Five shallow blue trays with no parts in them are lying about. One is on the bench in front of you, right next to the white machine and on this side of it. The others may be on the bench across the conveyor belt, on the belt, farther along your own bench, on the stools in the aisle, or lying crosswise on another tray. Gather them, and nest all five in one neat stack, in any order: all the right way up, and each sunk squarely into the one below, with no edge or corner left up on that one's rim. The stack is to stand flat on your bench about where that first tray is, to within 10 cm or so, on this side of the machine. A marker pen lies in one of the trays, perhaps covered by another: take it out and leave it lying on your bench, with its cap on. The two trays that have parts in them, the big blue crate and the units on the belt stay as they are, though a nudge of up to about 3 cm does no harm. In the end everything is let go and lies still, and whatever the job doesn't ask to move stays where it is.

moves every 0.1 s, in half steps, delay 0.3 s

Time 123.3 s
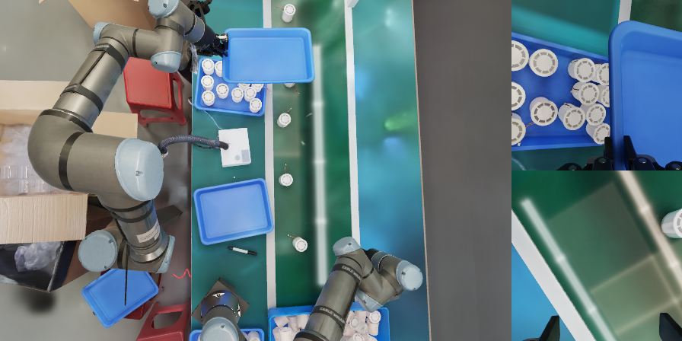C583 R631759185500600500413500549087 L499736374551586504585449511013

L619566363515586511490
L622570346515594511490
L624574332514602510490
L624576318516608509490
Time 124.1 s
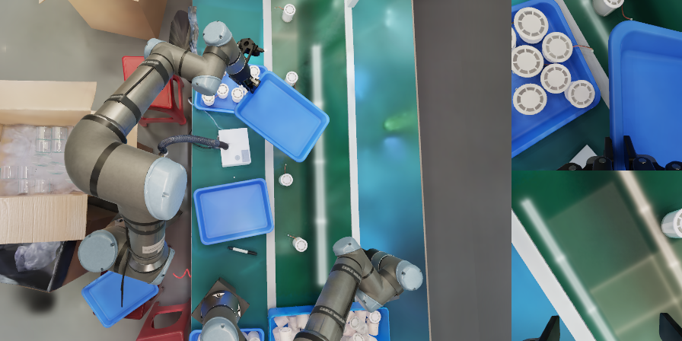C583 R631759185500600500413500549087 L526750343539590483575458449013

L586576271507628500490
L575574269504630499490
L562570268502630496490
L551568269499630496490
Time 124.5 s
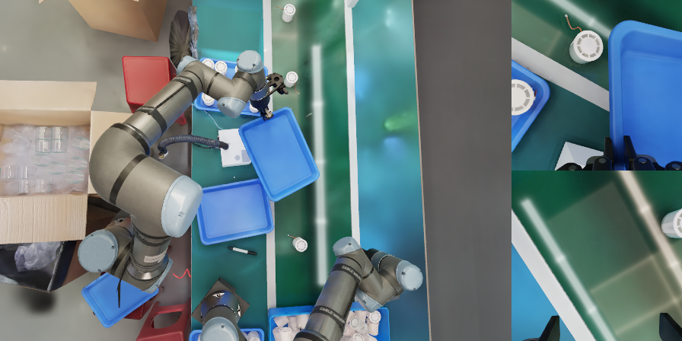C583 R631759185500600500413500549087 L540758318526592472541463417013

L538564273497628495490
L527560281494626495490
L516556289491622494490
L507552297489618495490
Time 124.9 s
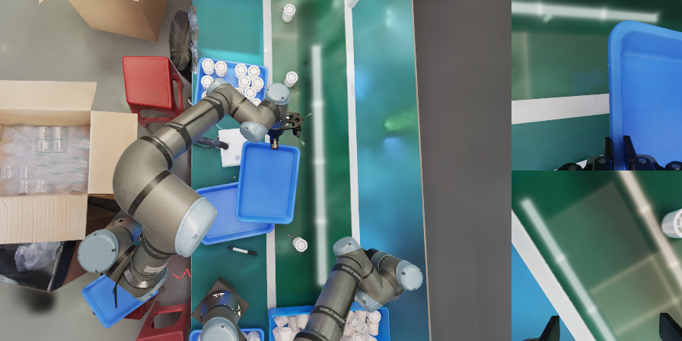C583 R631759185500600500413500549087 L548766291510593464491465407013

L498548309487612495490
L491544323487606495490
L486540337485598496490
L483536353486588498490
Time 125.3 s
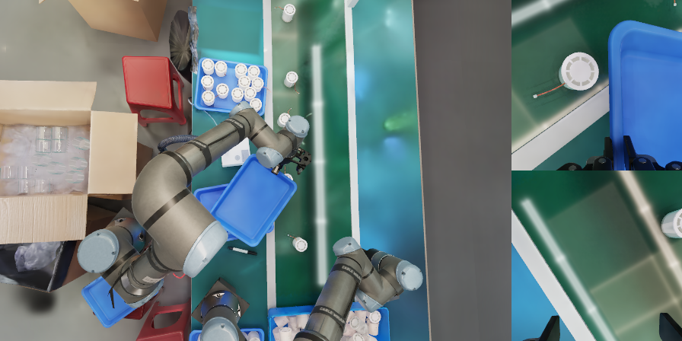C583 R631759185500600500413500549087 L551773266493592461446463424013

L480532370486578498490
L478526388487568499490
L479522407487558499490
L481518428490546500490
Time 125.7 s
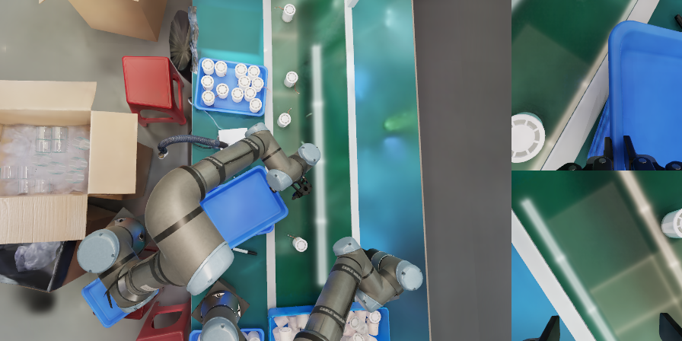C583 R631759185500600500413500549087 L551777246479590462419462455013

L485514447491534501490
L489510466494522502490
L491508480497512502490
L495506489498506501490
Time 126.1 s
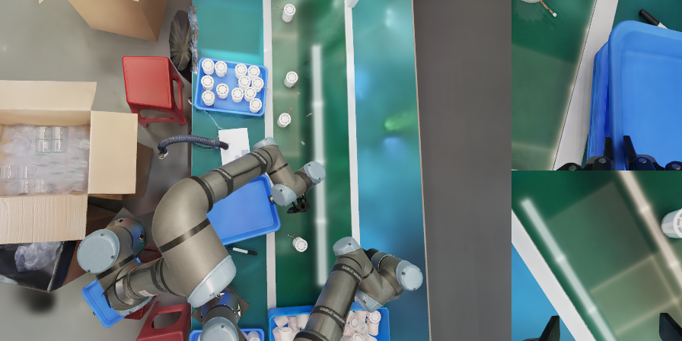C583 R631759185500600500413500549087 L549779234470588464411461478013

L497504495
L498504497
L497504500
L497504500
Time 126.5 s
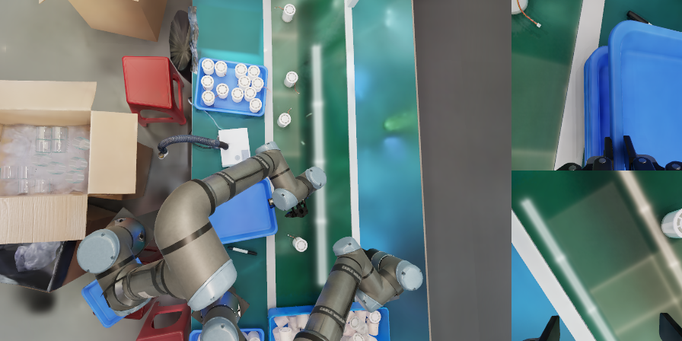C583 R631759185500600500413500549087 L548780231468588465409460485013

L497504500
hold
hold
hold
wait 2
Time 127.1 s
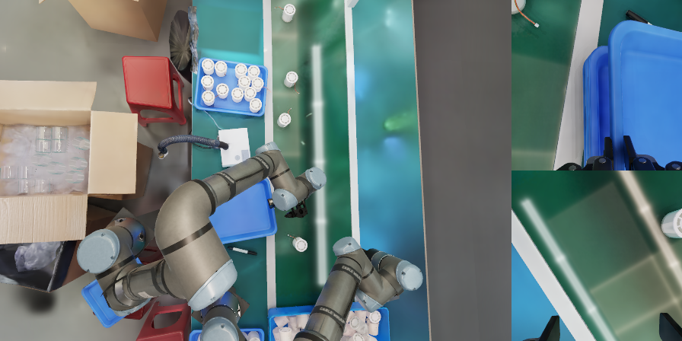C583 R631759185500600500413500549087 L547781231467588465409460486013

L500510500
L498520501500500503490
L497530500501500504490
L497536500
L498538501502498506490
L500540500
L500540500
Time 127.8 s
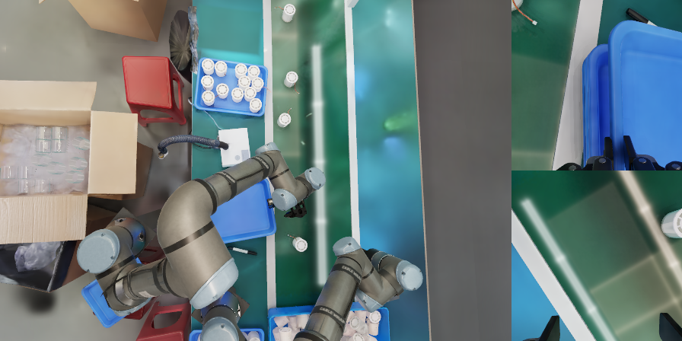C583 R631759185500600500413500549087 L547783230466587465410459486013

L500538500
L500532500
L501528502
L503524500
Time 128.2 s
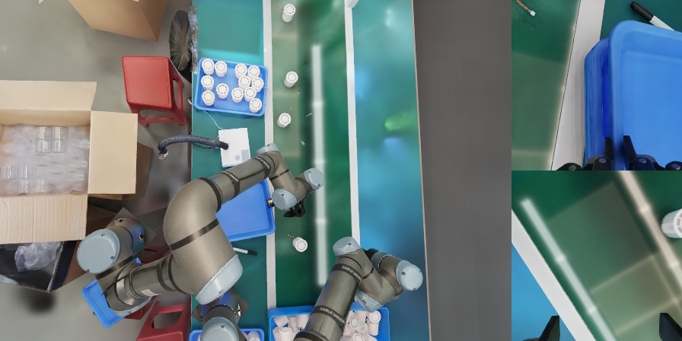C583 R631759185500600500413500549087 L547788230465587465411457485013

L503522500
L503516500
L503510500
L501504502
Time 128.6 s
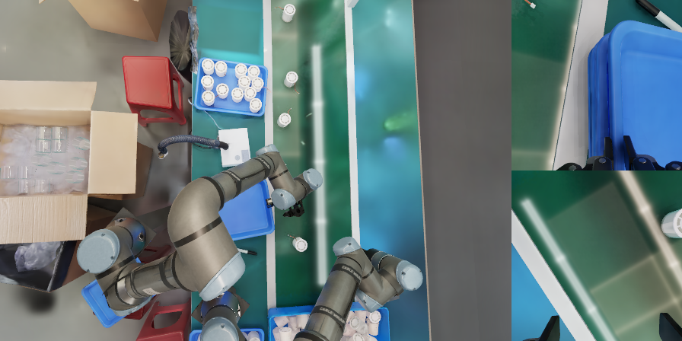C583 R631759185500600500413500549087 L547791230464587465411457485013

hold
L501500502500500500524
L501498502500500500524
L501498502500500500524
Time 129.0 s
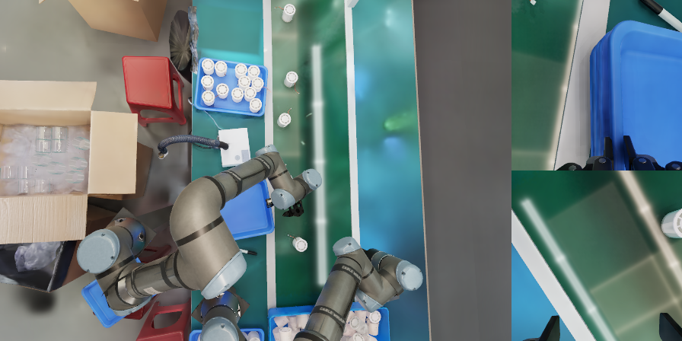C583 R631759185500600500413500549087 L547793230464587465411457485013

L500498500500500500524
L502486503500500500521
L507476507
L507476507
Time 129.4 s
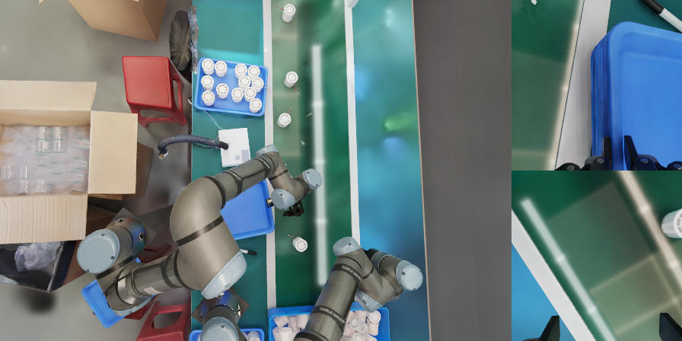C583 R631759185500600500413500549087 L547793230464587465411457485024

L510468510
L512464514
L510470510
L511466512
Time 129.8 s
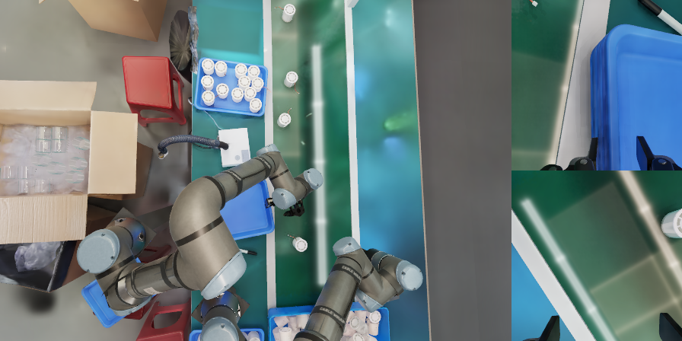C583 R631759185500600500413500549087 L547791231464586465411457485037

L514462512
L511468512
L512464514
L512462514
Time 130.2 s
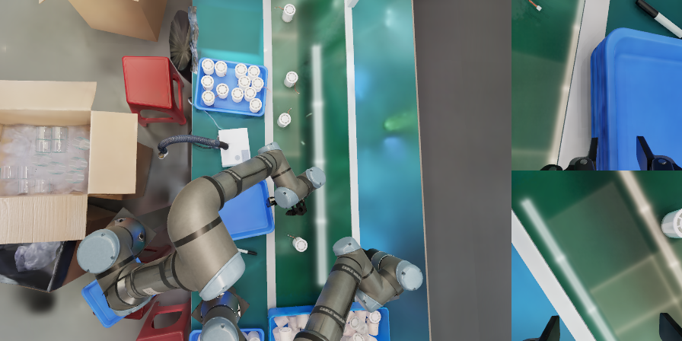C583 R631759185500600500413500549087 L548788232464586465411457485037

L510470510
L507476507
L505484507
L502490503
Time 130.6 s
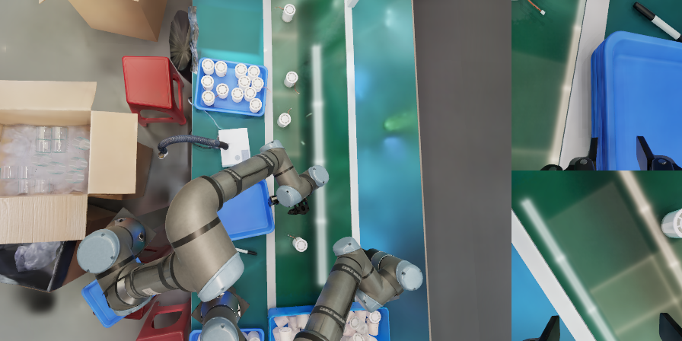C583 R631759185500600500413500549087 L550784233464586465411457485037

L502494503
L501494502
L501496502
hold
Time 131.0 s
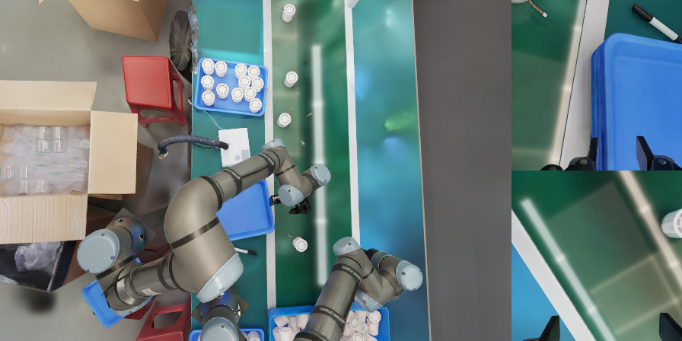C583 R631759185500600500413500549087 L550782234464586465411457485037

hold
hold
hold
hold
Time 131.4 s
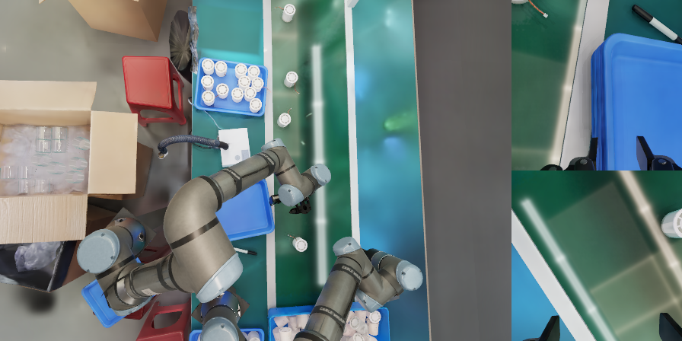C583 R631759185500600500413500549087 L550782234464587465411457485037

L497498495499502498500
L489488481498510497500
L475472457495520493500
L457452428494536487500
L435434397491550484500
L409420371488564479500
L383410350484578477500
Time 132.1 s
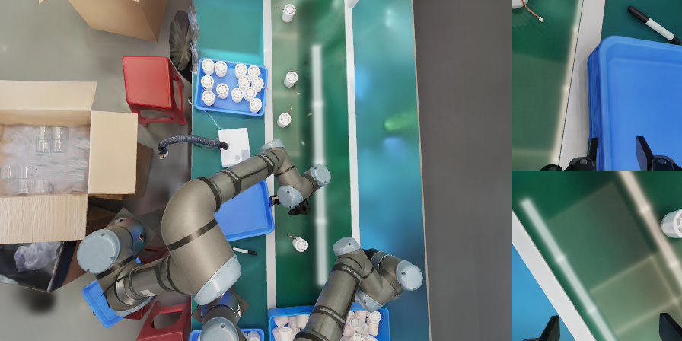C583 R631759185500600500413500549087 L549780232464587465410458488037

L354406334482590474500
L324406323479600473500
L356430361483578480500
L336436361483584480500
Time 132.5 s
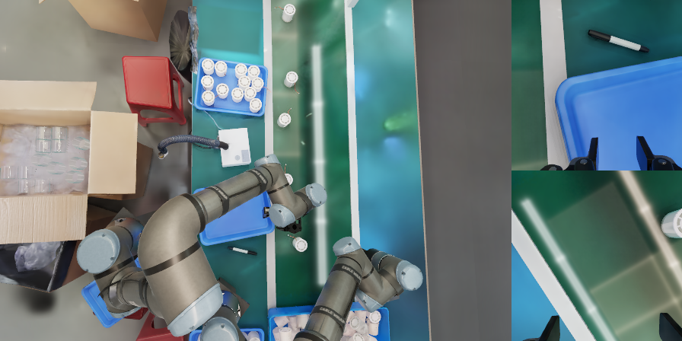C583 R631759185500600500413500549087 L540771218463588470407466513037

L315446361481590479500
L281452355479600478500
L320466387483582483500
L301476390482586481500
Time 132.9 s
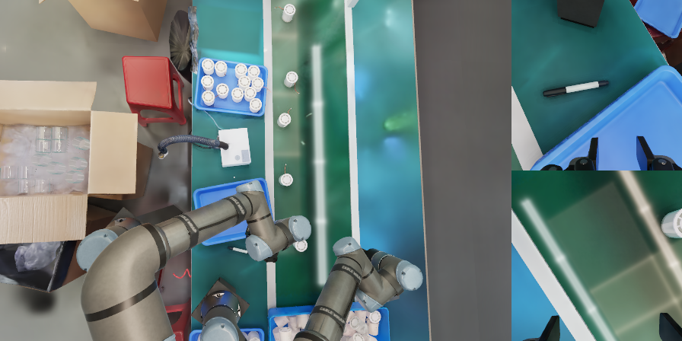C583 R631759185500600500413500549087 L521761200463590477415477548037

L287488398480590482500
L263500402477598482500
L309504426482578485500
L303516435484580487500
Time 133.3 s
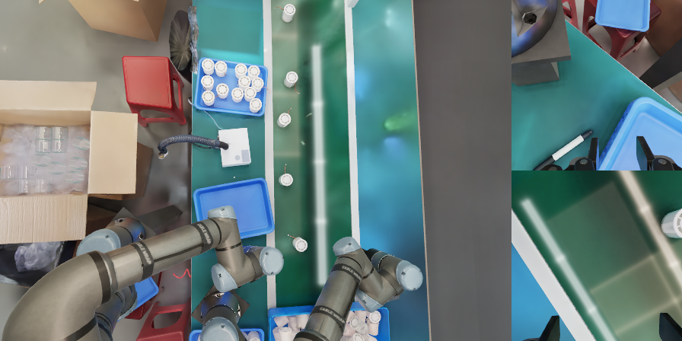C583 R631759185500600500413500549087 L498756185463591484438488577037

L306526446485580489500
L301536454485582489500
L307542462485580489500
L326544471486572490500
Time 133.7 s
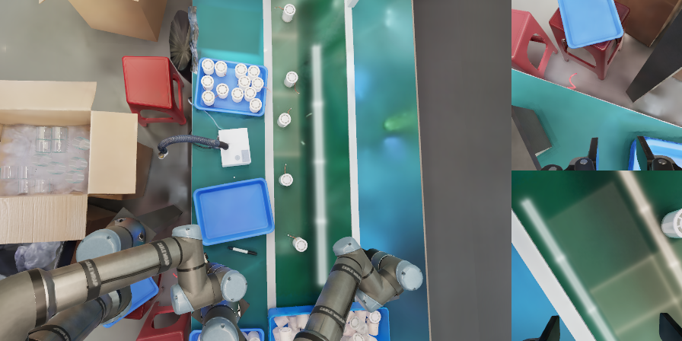C583 R631759185500600500413500549087 L473756174465593490468499595037

L354540480488560494500
L393532487492544496500
L429522493493528497500
L459514497496516498500
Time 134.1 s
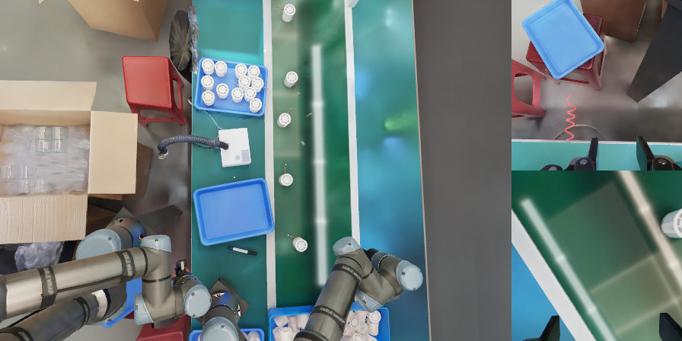C583 R631759185500600500413500549087 L450760169467594495501505600037

L479508498497508500500
L490504500
L494502499
L497502500
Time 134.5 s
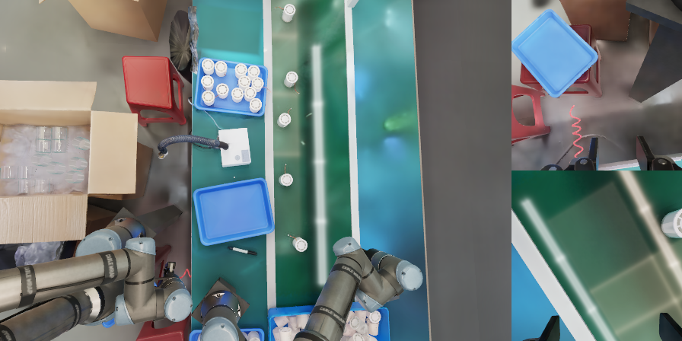C583 R631759185500600500413500549087 L440763168468595497515508599037

hold
hold
hold
L502502496502506499500
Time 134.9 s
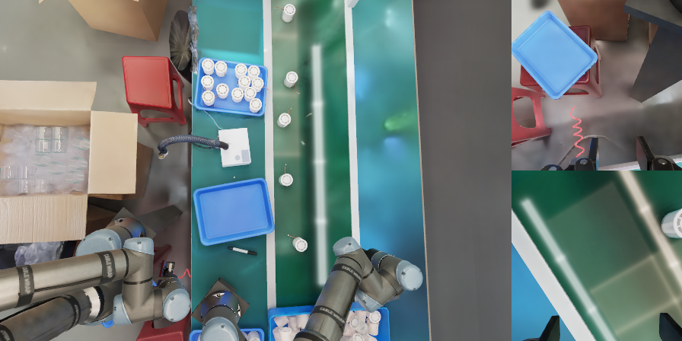C583 R631759185500600500413500549087 L439763168467595497516509598037

L506504491503512498500
L509508484505522497500
L514510475507530495500
L518516466507540495500
L518522453508548494500
L518530439510556493500
L515540424510564490500
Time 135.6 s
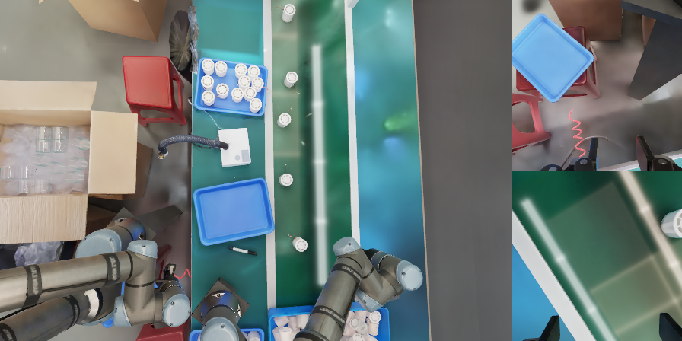C583 R631759185500600500413500549087 L440764166468595501524507597037

L511550407511572488500
L499562391510578486500
L485574374510582486500
L467588359509588484500
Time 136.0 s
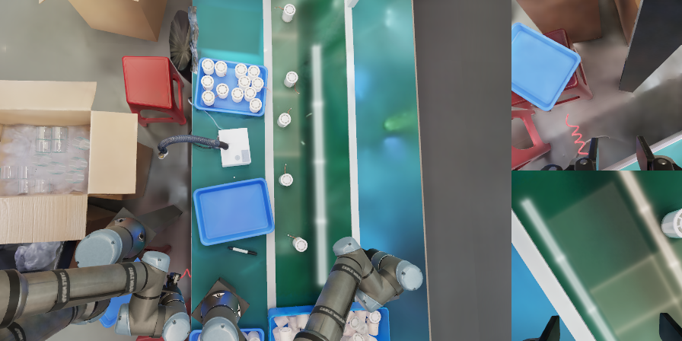C583 R631759185500600500413500549087 L442768160472595511545503589037

L443602349507592483500
L418616345506594481500
L390628343505598479500
L361640351504600478500
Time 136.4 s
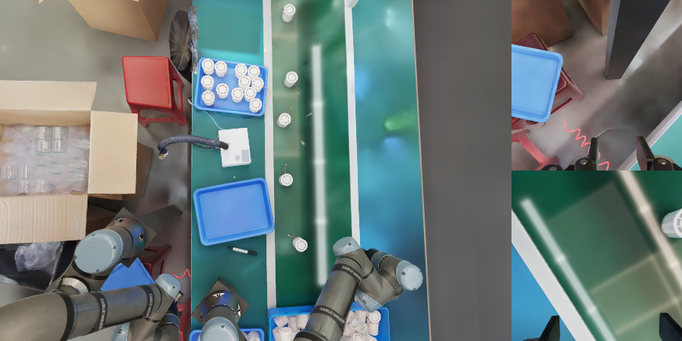C583 R631759185500600500413500549087 L441776146483596523572496569037

L332652361501600477500
L362620401500576483500
L344626417499576484500
L326634436497578482500
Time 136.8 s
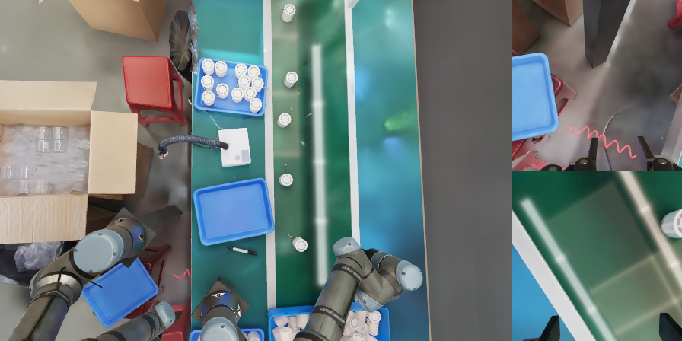C583 R631759185500600500413500549087 L429791127501596528593488535037

L300650452495584482500
L336620468495568486500
L324628489494570485500
L318634513492572486500
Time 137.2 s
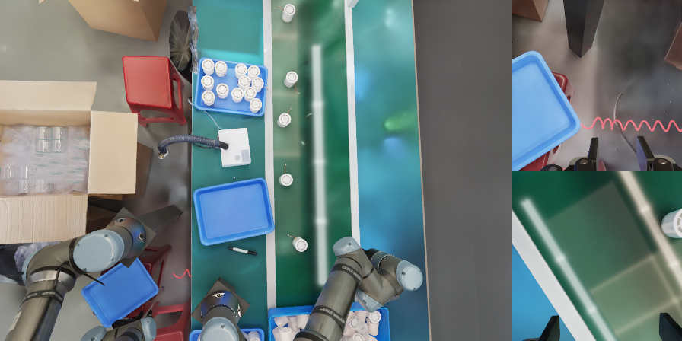C583 R631759185500600500413500549087 L410806116518595525598481502037

L304646535491578484500
L299654558490580485500
L346620552492562489500
L356618569490560490500
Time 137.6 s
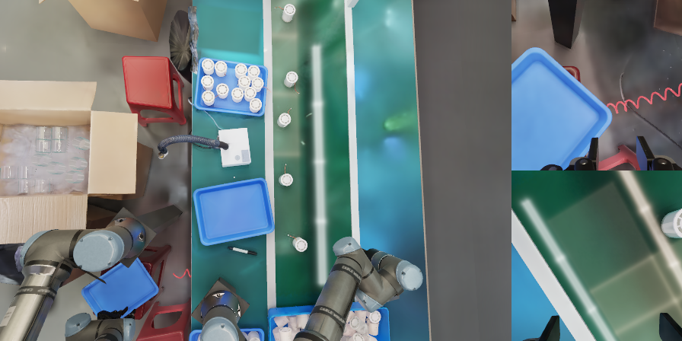C583 R631759185500600500413500549087 L388822114530594515593475473037

L369614582491558491500
L374616596490560492500
L382616607490560492500
L398608608490556492500
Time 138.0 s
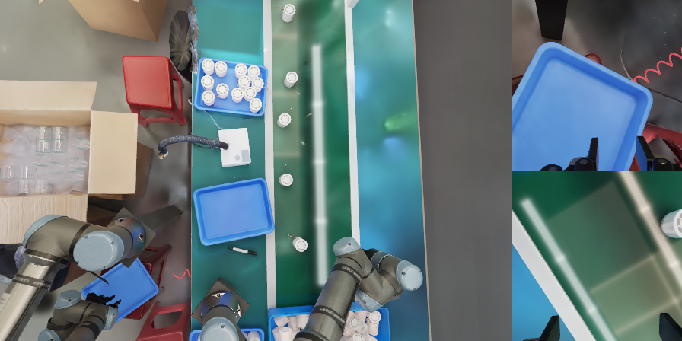C583 R631759185500600500413500549087 L367838120537593502580469449037

L416596603490550492500
L435580592491544494500
L452564575492534496500
L467546555493524497500
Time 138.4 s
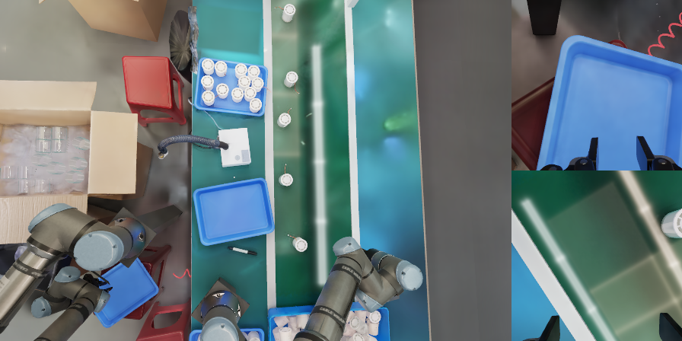C583 R631759185500600500413500549087 L353852132539591489564464432037

L481528535496516498500
L489516520497510500500
L494508509
L497504502
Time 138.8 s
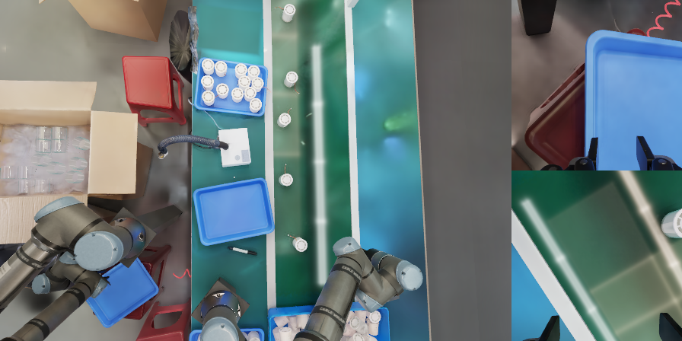C583 R631759185500600500413500549087 L346860142539590480552461424037

hold
hold
hold
hold
